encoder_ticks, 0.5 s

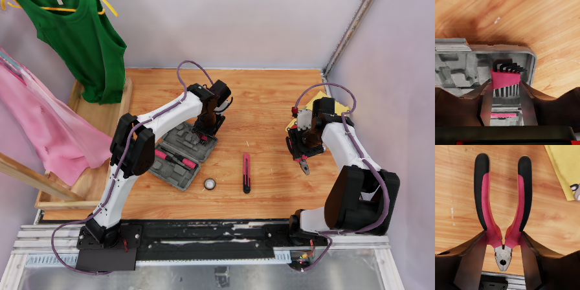R joints -10 83 56 -47 -5 -22, 261 -345 78, 27 5 -96, 22 -98 1, 44. L joints -42 134 118 -63 -2 -11, 349 -4 51, 15 -9 -98, -50 -87 0, 35. Camera -101 -30 844, 47 -2 -88, -1 -100 2
1936,2992,2680,1509,1988,1798,44,1574,3577,3387,1334,2024,1926,35

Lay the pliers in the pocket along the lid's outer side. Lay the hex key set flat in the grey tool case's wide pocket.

1936,2992,2680,1509,1988,1798,30,1566,3566,3286,1428,2025,1938,21
